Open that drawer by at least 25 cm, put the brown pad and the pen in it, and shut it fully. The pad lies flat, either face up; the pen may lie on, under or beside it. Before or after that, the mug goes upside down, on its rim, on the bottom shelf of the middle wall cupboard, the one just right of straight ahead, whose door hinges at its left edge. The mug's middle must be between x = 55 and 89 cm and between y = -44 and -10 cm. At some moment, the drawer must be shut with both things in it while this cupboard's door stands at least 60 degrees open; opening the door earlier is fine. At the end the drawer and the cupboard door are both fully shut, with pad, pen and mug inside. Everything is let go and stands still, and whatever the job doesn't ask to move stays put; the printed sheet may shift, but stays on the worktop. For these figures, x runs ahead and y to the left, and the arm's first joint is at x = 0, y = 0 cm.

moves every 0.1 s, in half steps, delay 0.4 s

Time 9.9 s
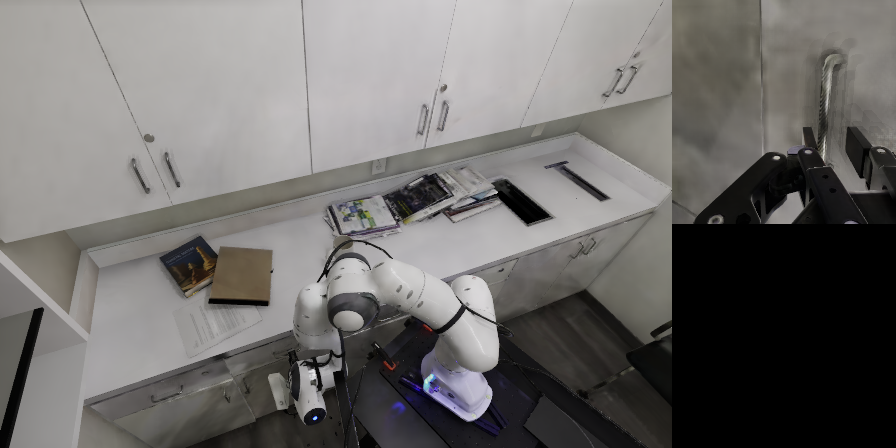C545 R456827398467553578479415549029e510680372

R496514517
R497512511499504502471
R500510506499504502471
R501506504499502502473
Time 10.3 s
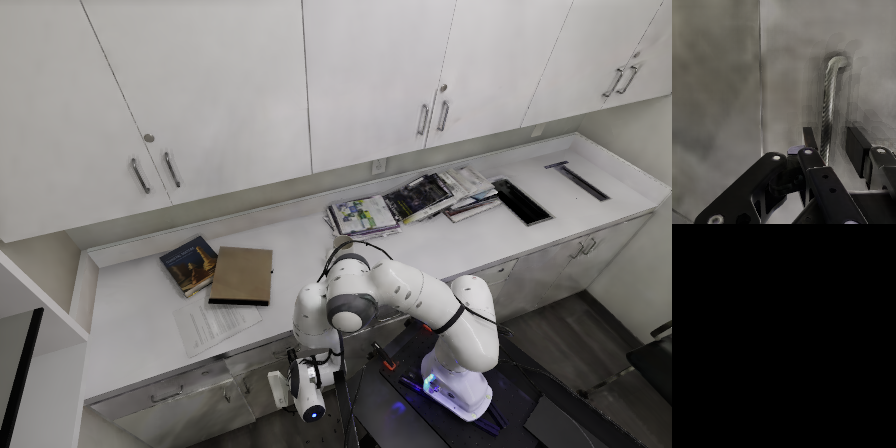C545 R455829401467553578479415549029e510682373

R502504501499502502483
R501500504499502502491
R501500504499502502491
R501500504499502502491
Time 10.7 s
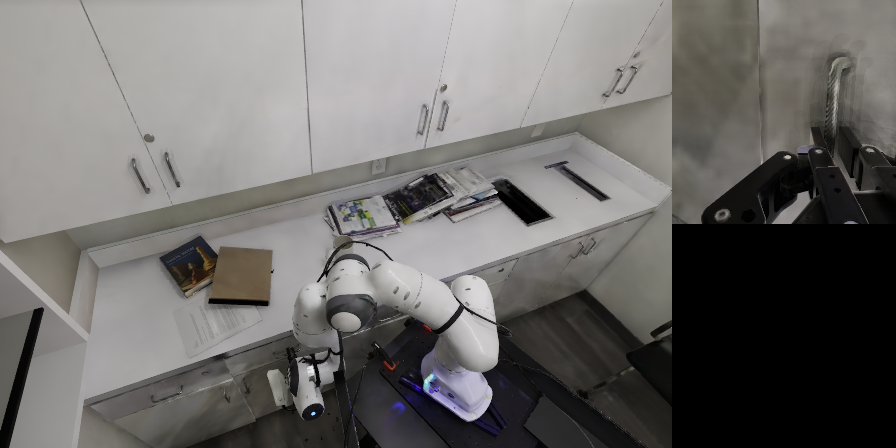C545 R454830402467553578480415549013e510683374

R501500504
R501500504
R501500504
R501500504
R501500504
R501500504
R501500504
R501500504
R501500504
R501500504
R501500504
R501500504
R501500504
R501500504
R501500504
R501500504
R501500504
R502500501
R504500499
R506500492496504501491
R509500485496504499491
R512500474493506498491
R516500465491506496491
R522500449488506493491
R528500433485506491491
R538500412481506488491
R544502396478506485491
